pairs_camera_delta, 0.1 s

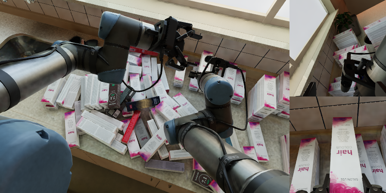R 261 -93 827, 17 -27 95, 95 32 -8, 46. L 179 -148 616, 93 17 31, -18 98 0, 88. Camera 791, 1 -50 -87

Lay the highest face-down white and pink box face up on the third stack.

R: position x=+0 y=+3 z=+4 rotation rx=+0.3 ry=+3.8 rz=-3.8 grip=-41 | L: position x=+0 y=+0 z=+0 rotation rx=+0.1 ry=+0.0 rz=+0.0
